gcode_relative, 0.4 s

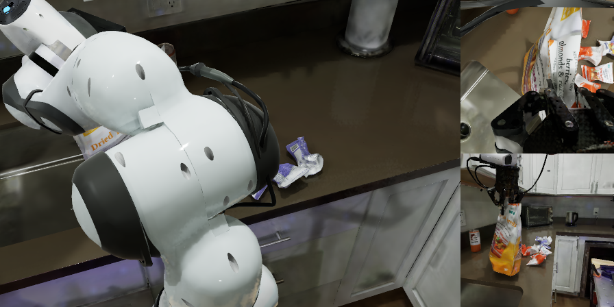R 518 147 270, 31 -29 -91, -63 -78 3, 26. Camera -316 -5 1047, 64 -7 -76, -12 -99 0

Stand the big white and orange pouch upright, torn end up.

G91 G1 X0.8 Y3.3 Z-12.7 A-0.6 B0.7 C-0.1 S0.0
